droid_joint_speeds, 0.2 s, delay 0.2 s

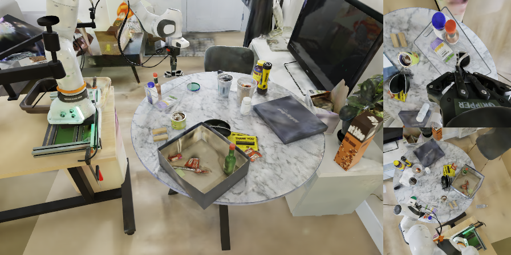R joints 13 20 8 -123 -12 137 35, 504 178 163, -10 -12 -99, 11 99 -13, 9. Camera 307 -1080 907, 17 71 -68, 97 -24 -1

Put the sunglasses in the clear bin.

[0.02, 0.31, -0.03, 0.07, -0.11, 0.23, 0.09, 1.00]
